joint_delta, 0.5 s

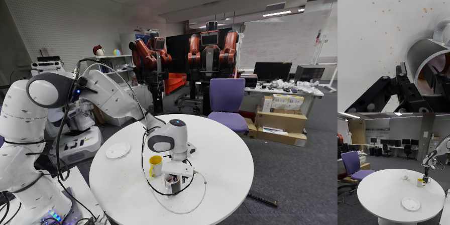R joints -27 31 -9 -113 7 142 -70, 490 -359 85, -3 0 -100, -50 87 1, 32. Camera 127 -690 696, 64 65 -41, 68 -73 -8

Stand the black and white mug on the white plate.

R486504512499521518480468
